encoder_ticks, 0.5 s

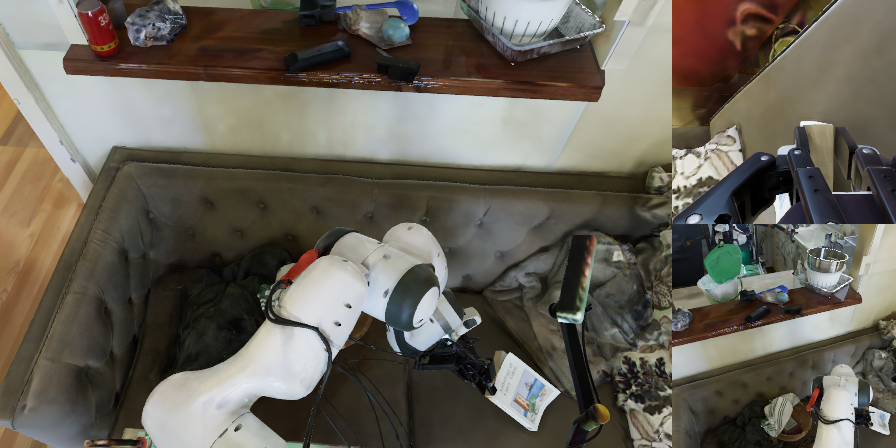R joints -32 72 -12 -92 -69 132 55, 273 -509 -487, -56 -62 -55, 19 55 -81, 25. Camera -116 -158 775, 56 4 -83, 8 -100 0
1684,2871,1908,999,1265,3546,2674,25

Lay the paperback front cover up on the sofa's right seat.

1675,2957,1915,1092,1282,3542,2676,45
